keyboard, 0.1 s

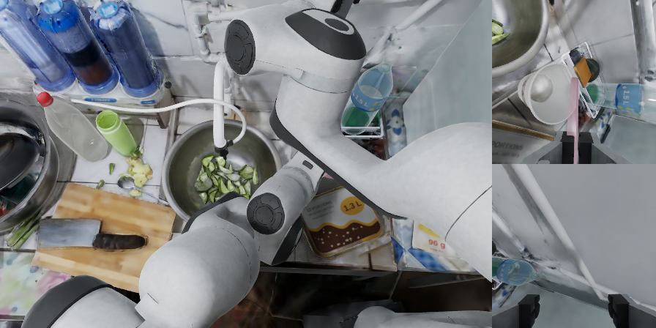R 177 502 489, 66 44 61, 27 -90 35, 60. L 159 792 316, 45 68 58, 42 -73 54, 4. Camera 1009, 0 93 38, 100 0 0

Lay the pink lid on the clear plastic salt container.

R> x1 L> w9 q1 x4
